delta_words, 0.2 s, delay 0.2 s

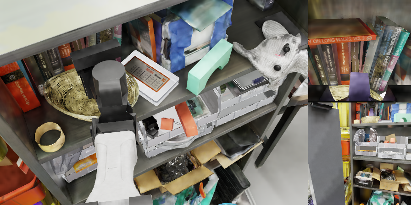R -140 619 474, -39 19 90, 92 0 40, 27. Camera 1134, 0 85 53, 100 0 0

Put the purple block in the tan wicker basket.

R left 14 up 15 near 10 tipaway 1 tipleft 1 close 27
